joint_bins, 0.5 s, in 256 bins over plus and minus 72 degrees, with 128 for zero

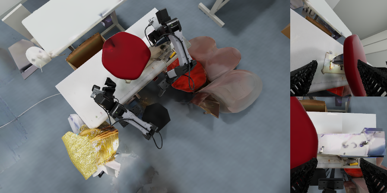R joints -14 77 99 -85 -6 -13, 272 -281 317, 47 -2 -88, -1 -100 1, 94. L joints 15 38 52 -44 35 -35, 238 191 301, 83 -38 -41, 5 -69 72, 94. Camera -105 166 1175, 12 -12 -99, -67 -74 1

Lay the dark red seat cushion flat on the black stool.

128 128 128 128 128 128 255 129 101 87 166 160 80 255
